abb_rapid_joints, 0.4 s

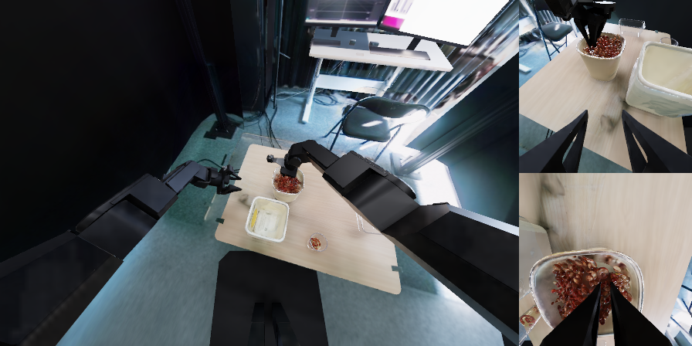R joints -40 5 42 -36 -5 49 48, 592 -85 128, 4 13 -99, 96 -28 0, 13. L joints 32 -22 -43 44 -15 -59 26, 532 128 151, 8 -82 -57, -99 -10 1, 50. Torso joints 20. Base. Camera 219 27 775, 51 1 -86, 0 -100 -2
T_ROB_R: MoveAbsJ [-40.1,5.5,42.1,-35.6,-4.5,48.9,47.9], vmax, fine, tool0;
T_ROB_R: g_MoveTo 13.1;
T_ROB_L: MoveAbsJ [31.8,-22.4,-43.0,44.1,-14.6,-59.2,25.6], vmax, fine, tool0;
T_ROB_L: g_MoveTo 50.3;
Set_torso [20.0];
Set_base [0.0,0.0,0.0];

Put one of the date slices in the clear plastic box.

T_ROB_R: MoveAbsJ [-38.3,7.8,37.9,-46.1,-11.7,51.4,62.1], vmax, fine, tool0;
T_ROB_R: g_MoveTo 12.1;
T_ROB_L: g_MoveTo 50.7;
